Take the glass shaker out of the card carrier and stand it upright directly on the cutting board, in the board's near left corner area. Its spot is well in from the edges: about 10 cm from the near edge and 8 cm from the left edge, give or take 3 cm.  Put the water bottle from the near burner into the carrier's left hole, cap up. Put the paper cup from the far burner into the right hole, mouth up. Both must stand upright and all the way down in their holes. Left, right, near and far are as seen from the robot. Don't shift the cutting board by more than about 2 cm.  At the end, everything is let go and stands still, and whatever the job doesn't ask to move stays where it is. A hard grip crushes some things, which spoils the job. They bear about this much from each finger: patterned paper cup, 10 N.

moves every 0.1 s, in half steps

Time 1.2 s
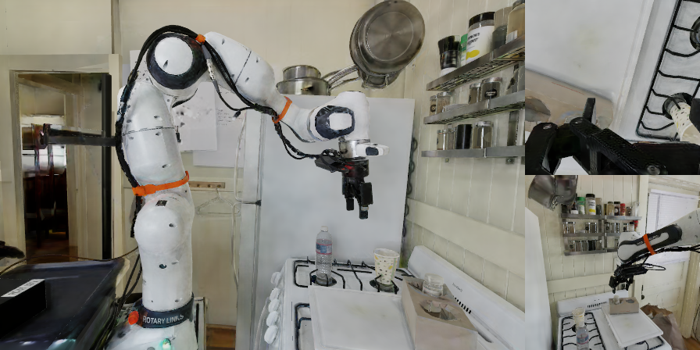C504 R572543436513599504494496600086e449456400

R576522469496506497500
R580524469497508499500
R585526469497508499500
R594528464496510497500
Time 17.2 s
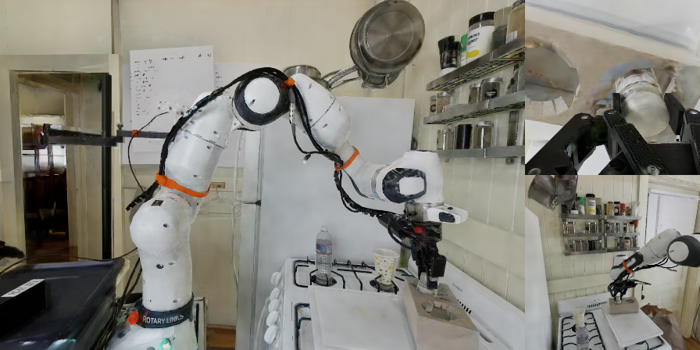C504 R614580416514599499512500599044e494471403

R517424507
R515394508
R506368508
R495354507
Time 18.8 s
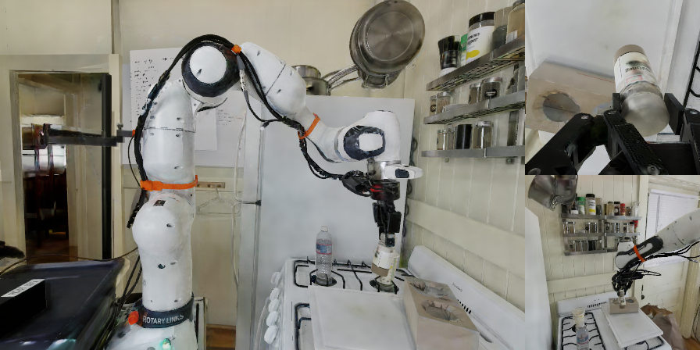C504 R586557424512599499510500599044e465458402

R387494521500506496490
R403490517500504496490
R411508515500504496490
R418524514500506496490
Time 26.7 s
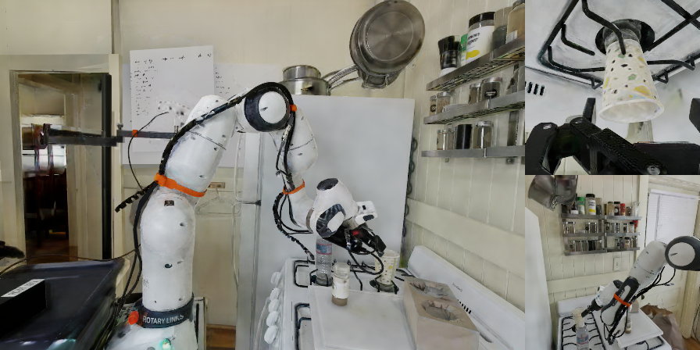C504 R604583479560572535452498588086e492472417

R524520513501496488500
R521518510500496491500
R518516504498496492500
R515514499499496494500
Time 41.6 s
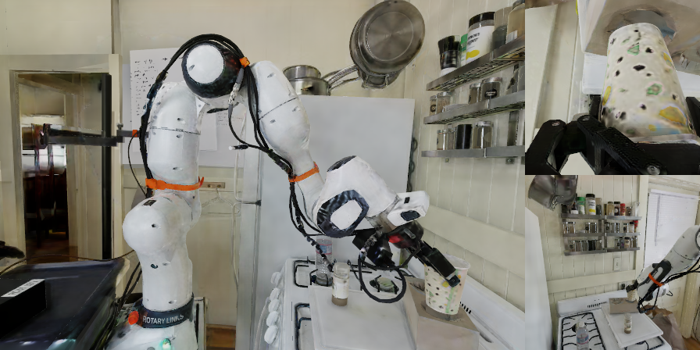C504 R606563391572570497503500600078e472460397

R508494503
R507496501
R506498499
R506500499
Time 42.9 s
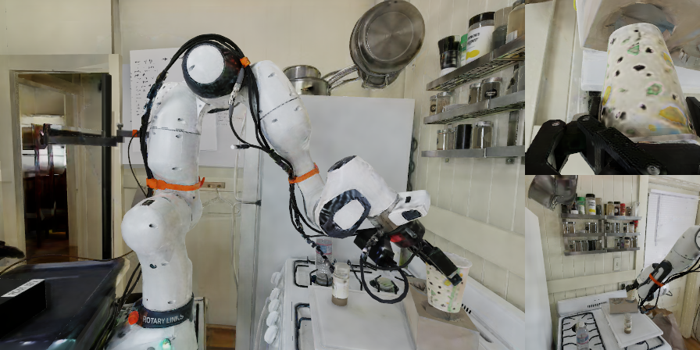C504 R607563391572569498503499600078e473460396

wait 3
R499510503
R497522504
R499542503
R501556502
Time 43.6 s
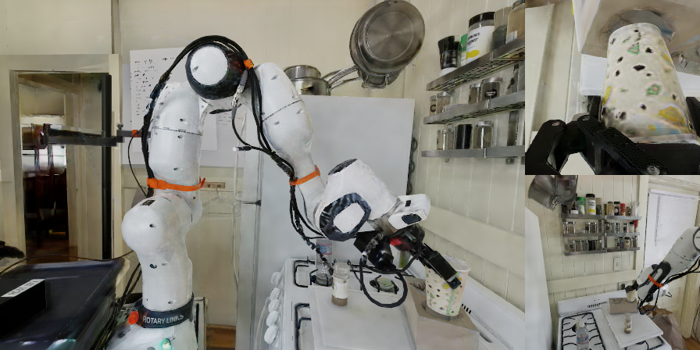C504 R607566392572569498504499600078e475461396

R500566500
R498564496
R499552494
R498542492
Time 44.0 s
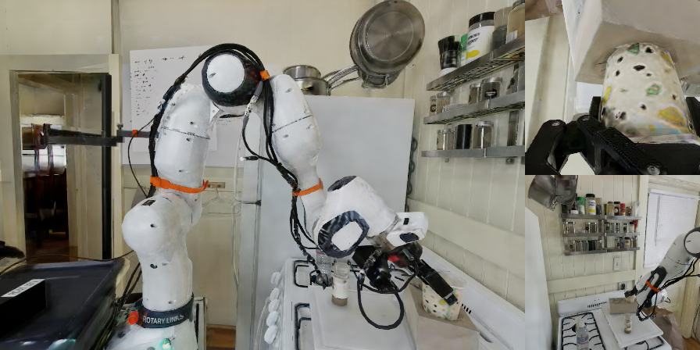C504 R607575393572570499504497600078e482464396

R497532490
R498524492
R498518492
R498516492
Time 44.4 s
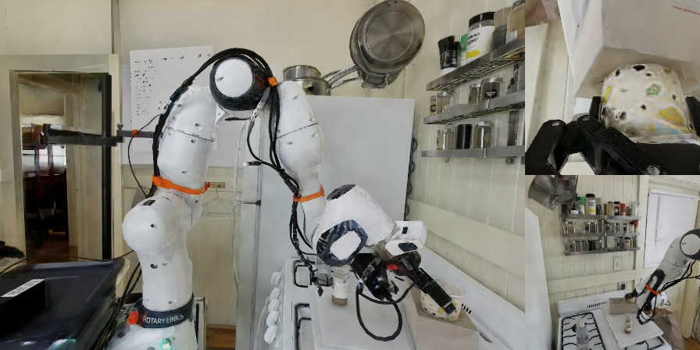C504 R607579393572570499504497600078e485465396

R498516492495500498500
R497516490495500498500
R500514491495500498500
R500510491495500498500
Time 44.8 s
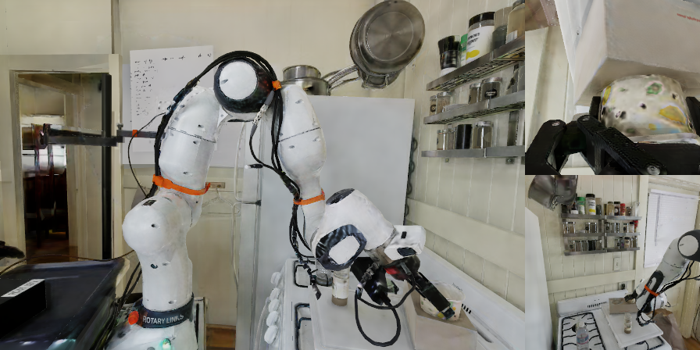C504 R607582393572570499504497600078e487466396

R500506491495500498500
R500502491495498498500
R500498491495498498500
R500498491495498498500
R500498491495498498500
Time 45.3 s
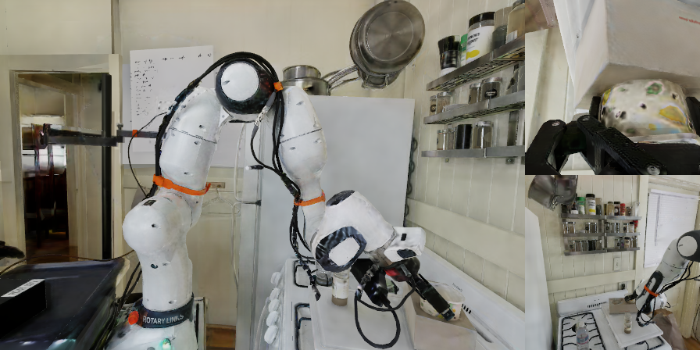C504 R607583393571570499504497600078e488467396

R500498491495498498500
R500498491
R500498496
hold
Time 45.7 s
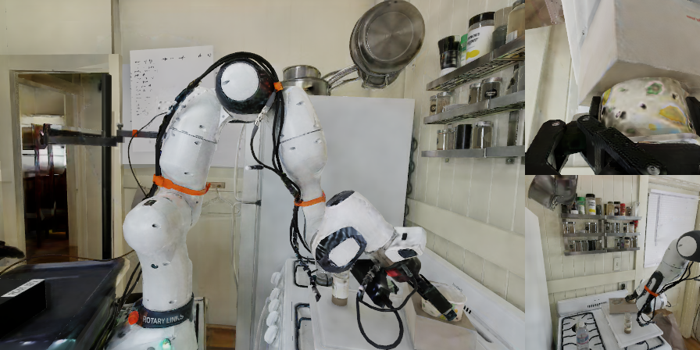C504 R607583392572569498503499600078e488467396

hold
hold
hold
hold
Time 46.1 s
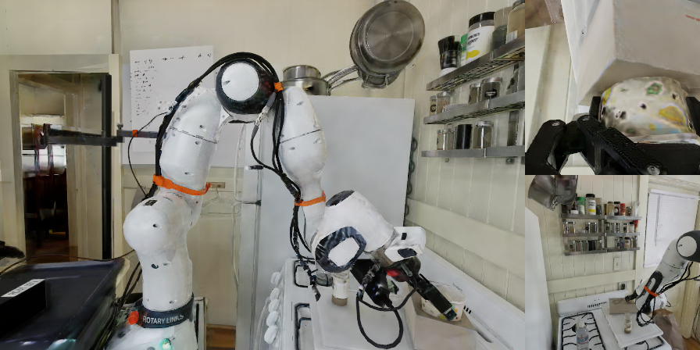C504 R607582392572569498503500600078e488467396

hold
R497500499500500500509
R497500499500500500509
R497502499500500500507
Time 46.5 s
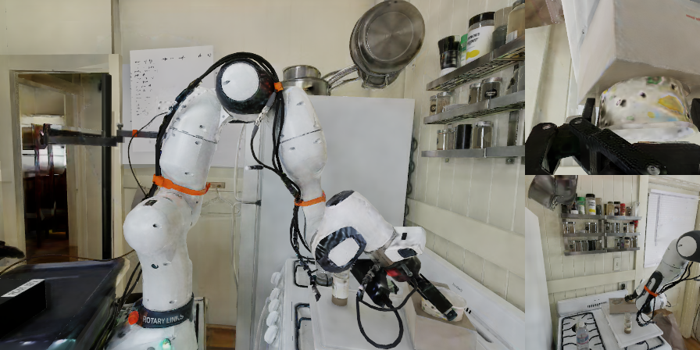C504 R607582392572569498503500600087e488467396

hold
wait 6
R478486500500500504500
R456472502500500509500
R429438502499500516500
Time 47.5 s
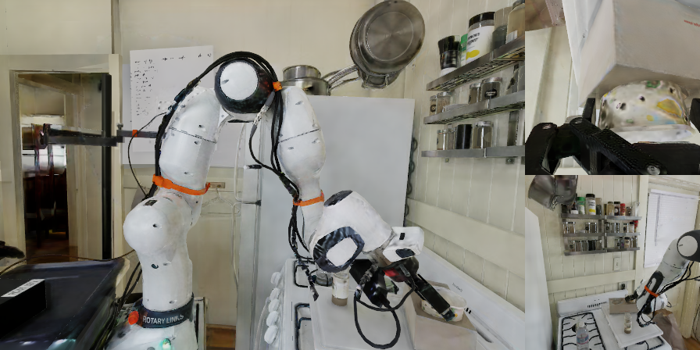C504 R605582392571570498503500600086e485466397

R408404504500500522500
R401386534498496528500
R396382565497492530500
R408412589498490528500
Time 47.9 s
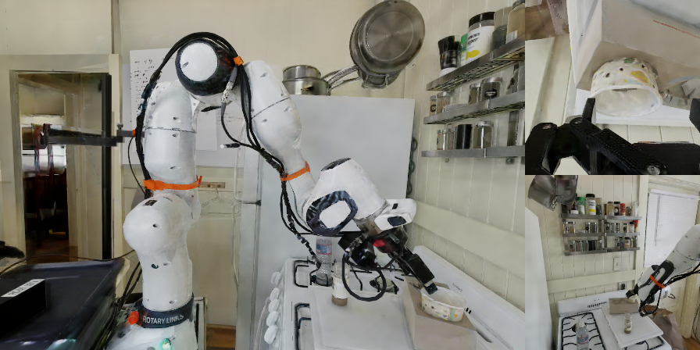C504 R595569397562578499500501600086e467458398

R422442595498492523500
R436470592498494519500
R453490564498496514500
R462494564497496513500
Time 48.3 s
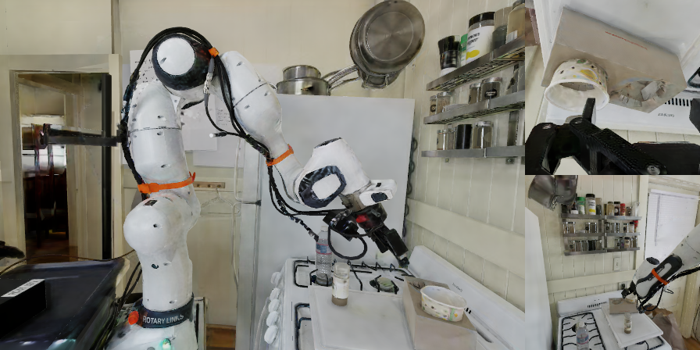C504 R588563411556583502494501600086e454456400

R464492567496496515500
R464488580496496515500
R472484565497498513500
R475480566496498511500
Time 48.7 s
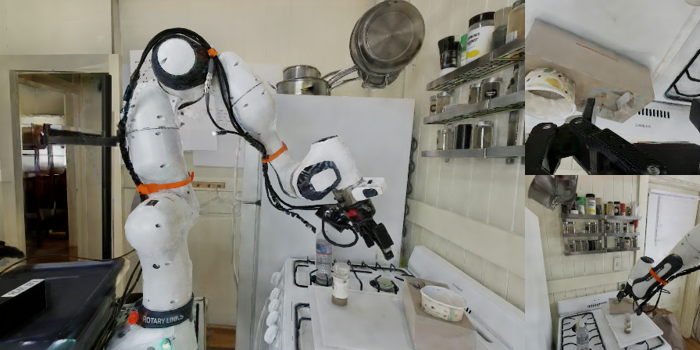C504 R583564422551586504489501599086e452456402

R474480569496496513500
R472480579495496516500
R478480563495498512500
R479480566496498511500
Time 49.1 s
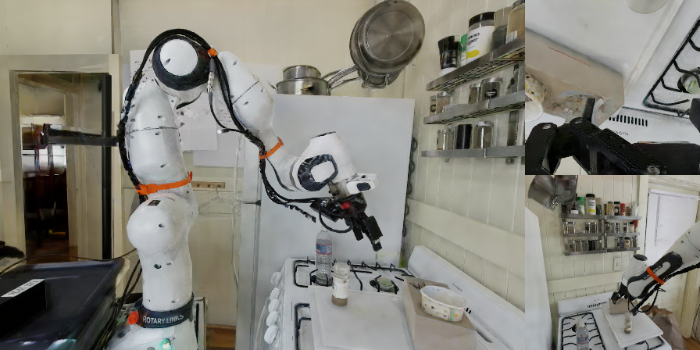C504 R580563432546589506485502599086e450456402

R476480568496498513500
R472480579495496516500
R480482564497500513500
R480482568497500513500
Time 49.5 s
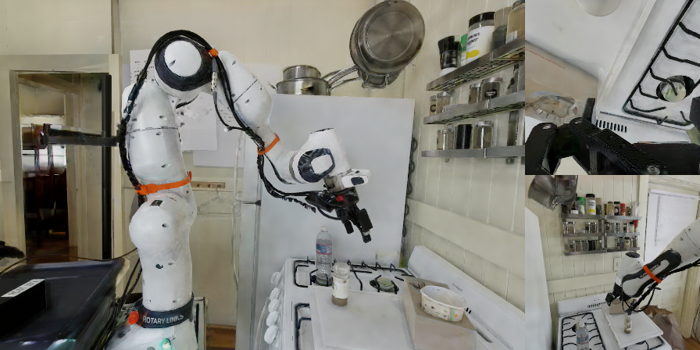C504 R577561444540591506479502598086e450456404

R479486571496498513500
R475486584496498515500
R483488569497500513500
R485490572498500514500
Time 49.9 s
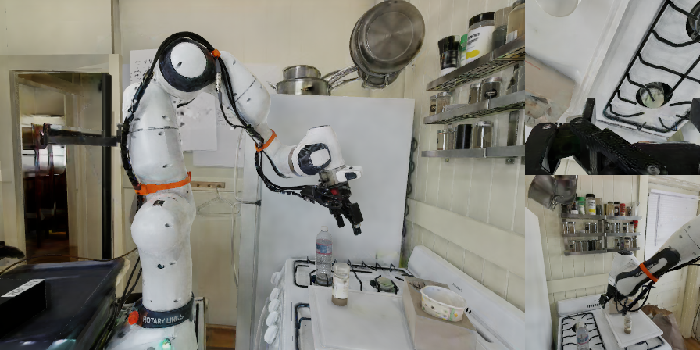C504 R573559455536593506475503597086e450456405

R484490575496498515500
R481490588497498517500
R487490572498500514500
R486490574498500514500
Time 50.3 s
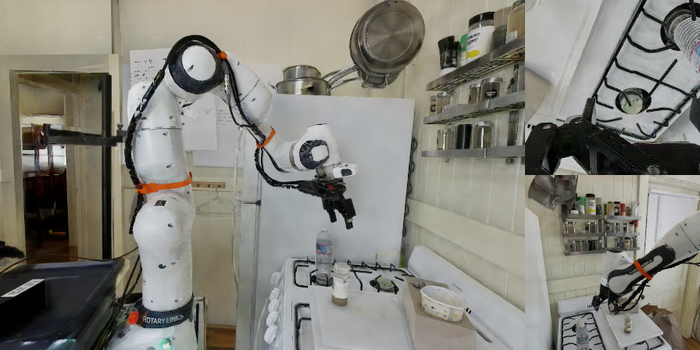C504 R570558466530595507470503595086e453457406

R484490575496500515500
R480488586497498517500
R486490570498500514500
R487490572498500514500
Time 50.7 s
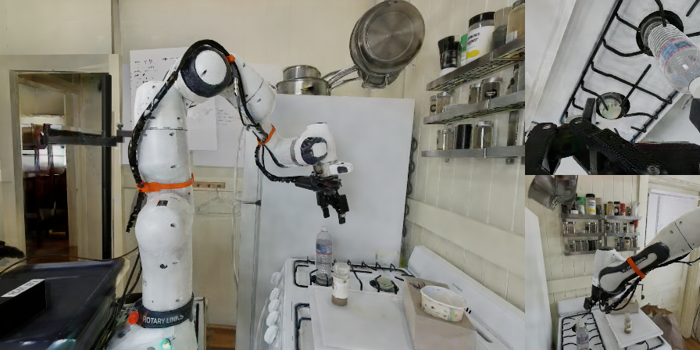C504 R567558476525597507466502594086e457457408

R488490566496500515500
R487490567496502515500
R489490564497502513500
R494490550496504511500
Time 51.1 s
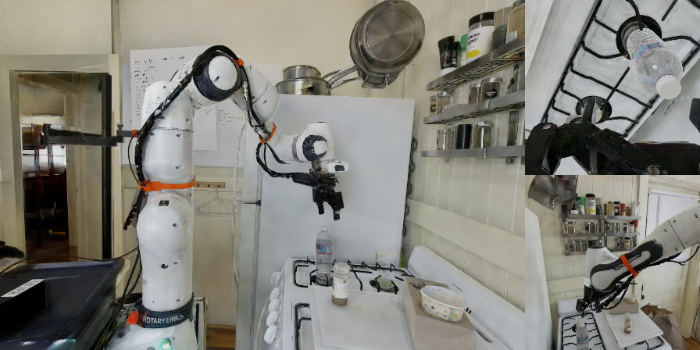C504 R564557486519598507462500592086e461458410

R495492538496504509500
R497492530497504508500
R499492525496506506500
R499492521496506506500
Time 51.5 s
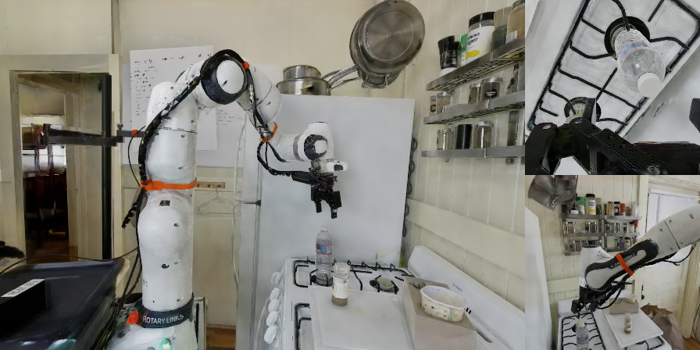C504 R563557491516598508460499592086e464459412

R498490519496506506500
R498490519496506504500
R496490520496506504500
R496492515496506504500
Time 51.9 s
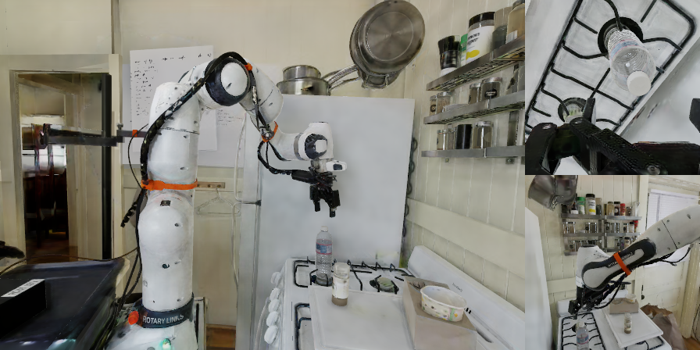C504 R562556494514599508459499591086e466460412

R500492509496508504500
R503492501495508503500
R504492498495508503500
R504492498495508503500
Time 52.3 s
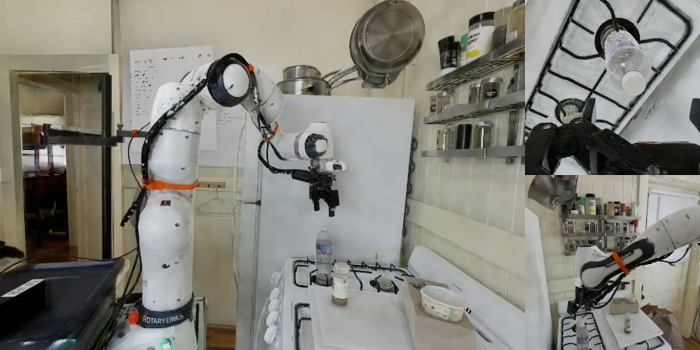C504 R561556495513599508459498591086e467460413

R503492496496508502500
R505494497496506500500
R505496497
R504500496
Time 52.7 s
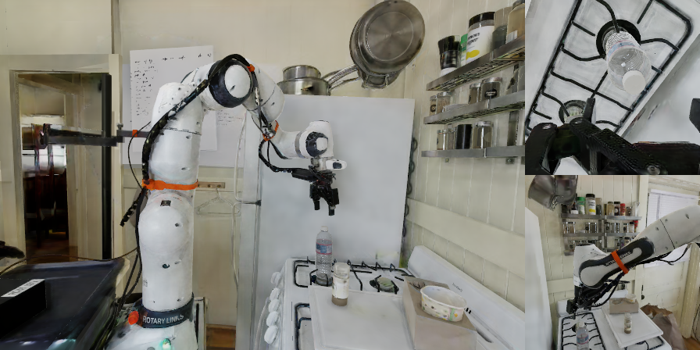C504 R562555495513599506462500592086e467460413

R503500496
R503502496
R503500496
hold
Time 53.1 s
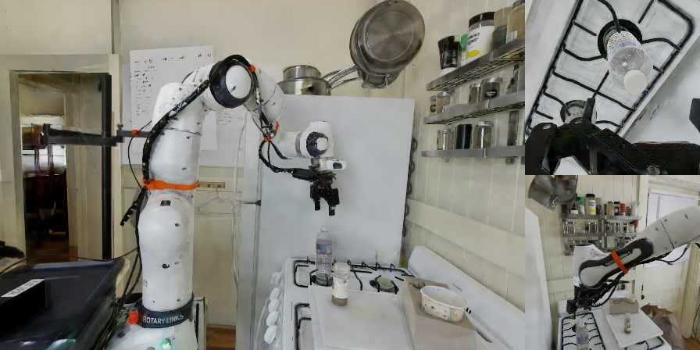C504 R562556495513599505462500593086e468460413

hold
hold
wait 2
R500520500
R501538502
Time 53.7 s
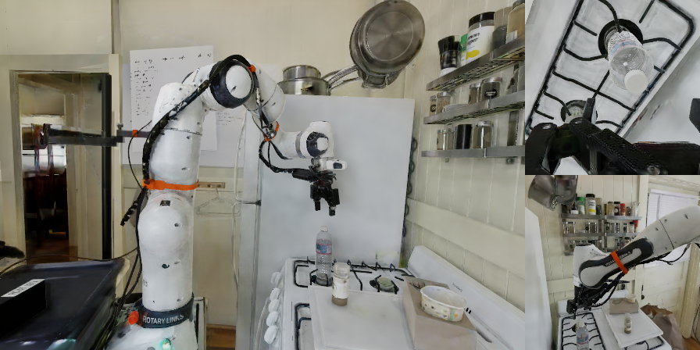C504 R562556495513599505462500592086e468460413

R501540502
R502546504
R503544505
R503540505
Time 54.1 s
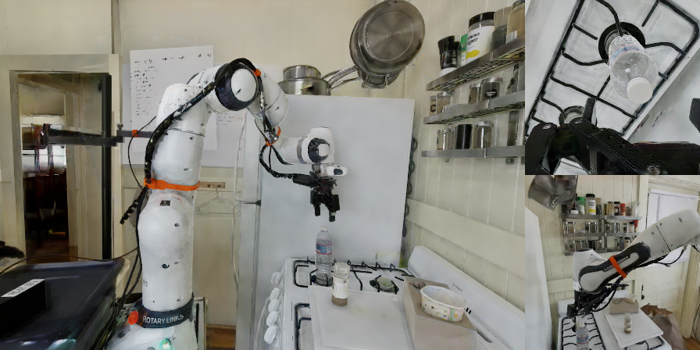C504 R562561495512599504462501592086e471461414

R500536504
R500528504
R500524504
R499522503
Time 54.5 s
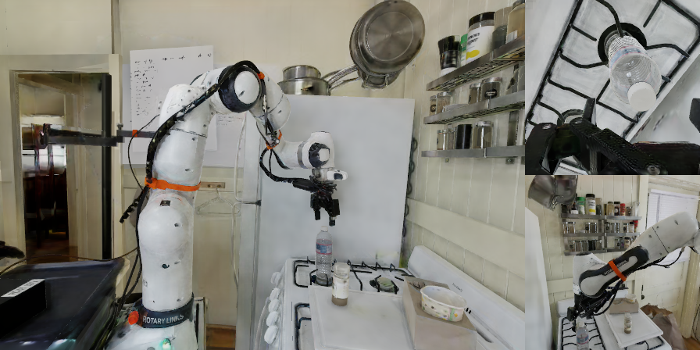C504 R563565495512599504461501592086e473462414

R497524504
R497526504
R497520504503502496460
R497516504503502496460
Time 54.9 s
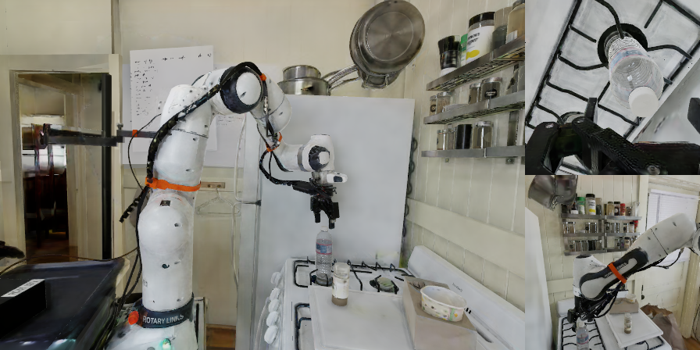C504 R563568495512599504462501592079e473462415

R497510504503502496460
R497506504503500496460
R497506504503500496460
R497506504503500496460
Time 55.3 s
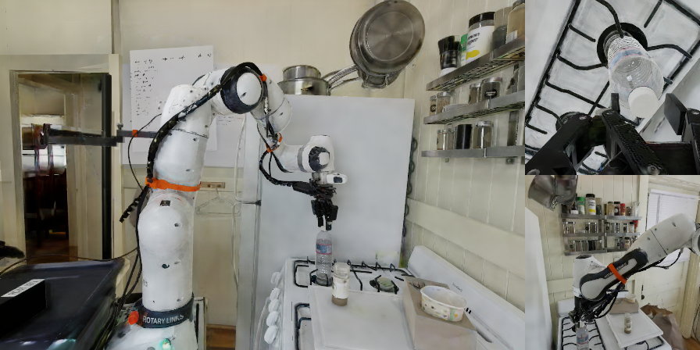C504 R563568495512599505462500592041e474462415

R496506502503500496460
R496504502501500497463
R497500499501500497472
R496500497500500500473
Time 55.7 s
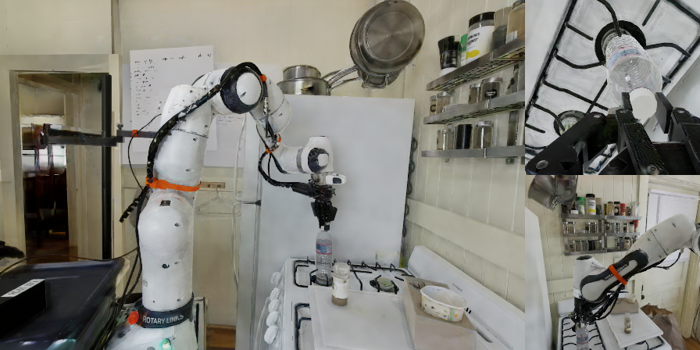C504 R563569496513599505462500592027e473462415

R498500496500500500473
hold
hold
hold
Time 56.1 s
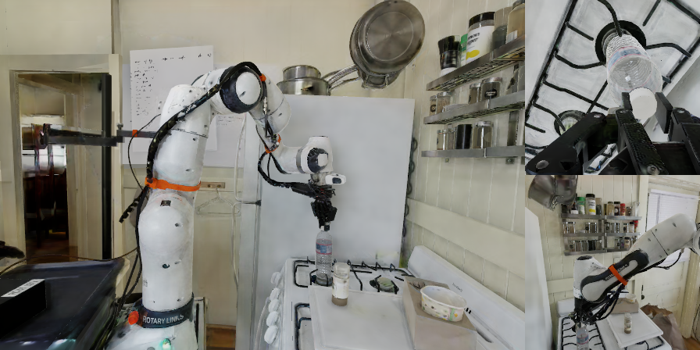C504 R563569496513599505462500592027e473462415

hold
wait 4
R499478498500504500490
R499454498500506500490
R497426499500510500490
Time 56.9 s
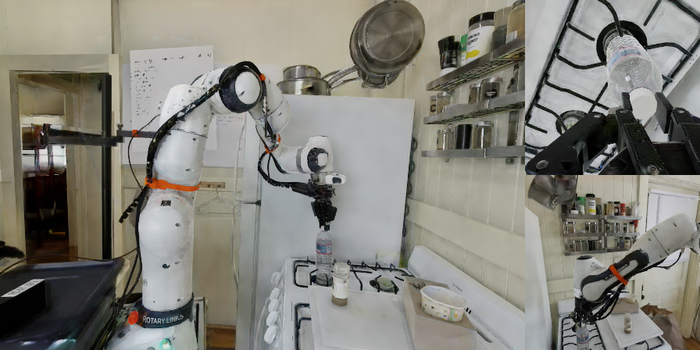C504 R563568495514599505463500593027e472462414

R498400501501512502490
R510372488501516502490
R521356476500520500490
R537376457500520500490
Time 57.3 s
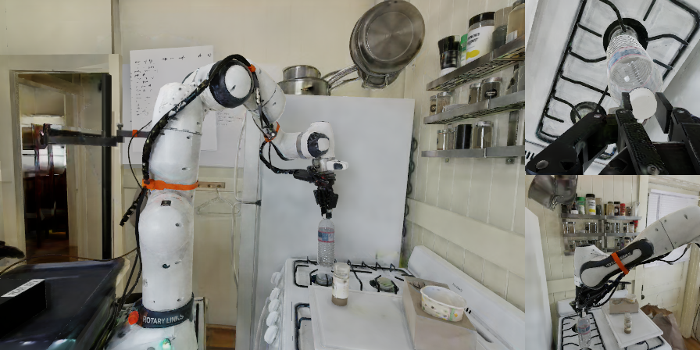C504 R564554492514599503470501595027e468460413

R547404443503518501490
R552430434503514501490
R543454447502510504490
R543458447502508504490
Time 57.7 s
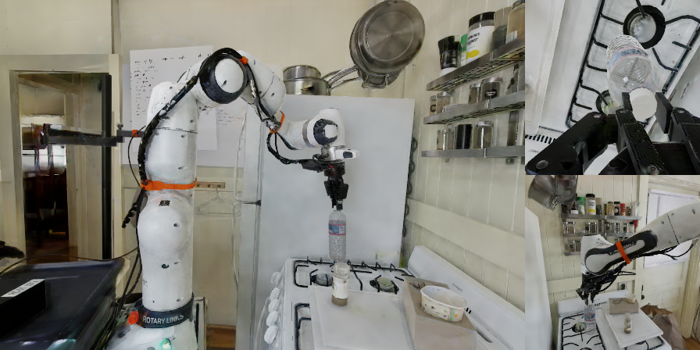C504 R571546482515599502480501598027e465459410

R545456446502506504490
R552450438502506504490
R544452449
R545450446502504504490
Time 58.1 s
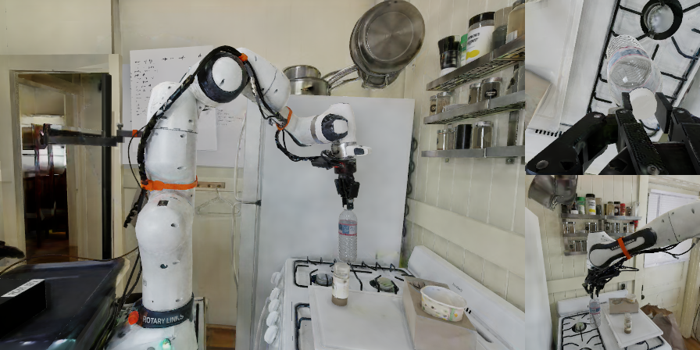C504 R577542473515599501485501599027e466459409

R547450445502504504490
R552448438504504503490
R545454451504502503490
R547456447504504503490
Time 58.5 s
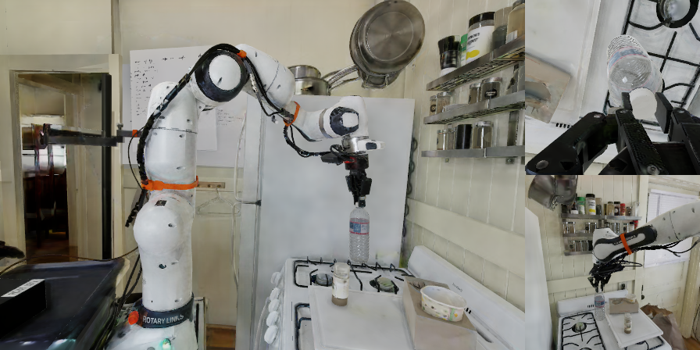C504 R583538463515599500491501600027e467459408

R549456446502504504490
R555454439502506504490
R550460453
R555466450504502503490
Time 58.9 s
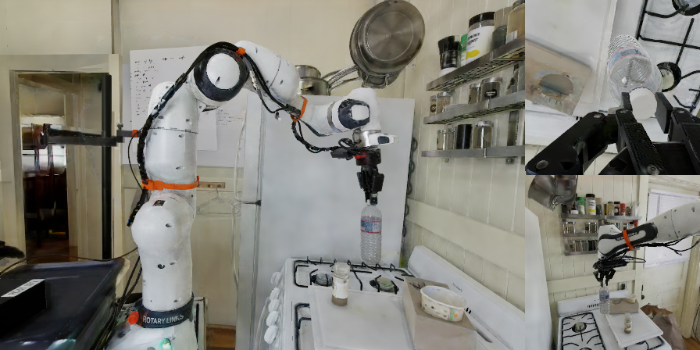C504 R588534454515599499496501600027e468459406

R560472445504504503490
R564474436502504504490
R557478449502502504490
R558482446502504504490
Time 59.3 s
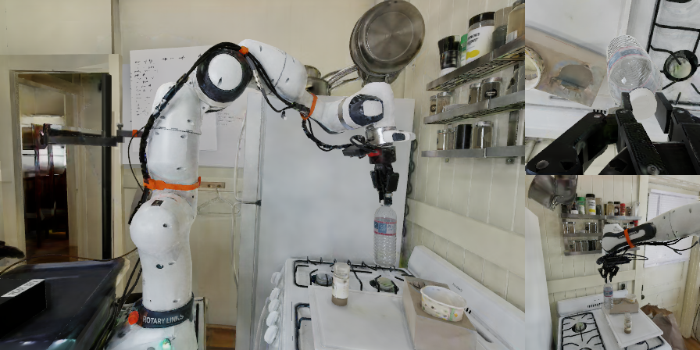C504 R595532445515599499501501600027e471460405

R562486445502504504490
R566490436502506504490
R560490445
R563492442501502502490
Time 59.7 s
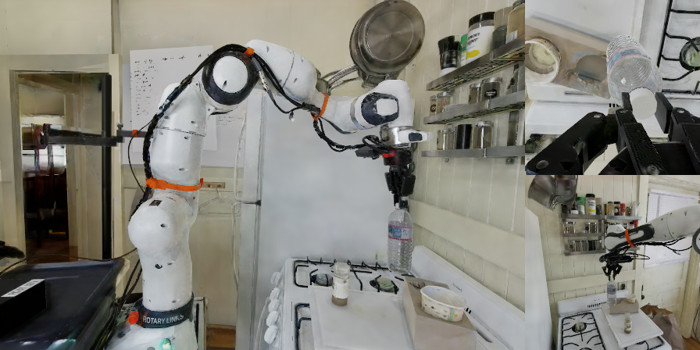C504 R602533434515599498507500600027e476461404

R559494444501502502490
R557494445501502502490
R555492448501502502490
R546490462
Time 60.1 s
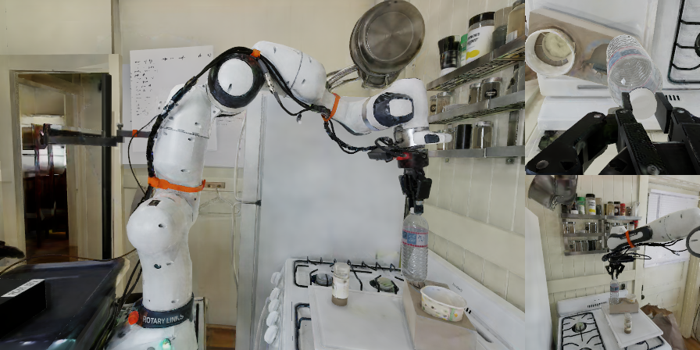C504 R608534426515599498511500599027e480463403

R540490469501498502490
R537490475501498502490
R534488479
R530488480
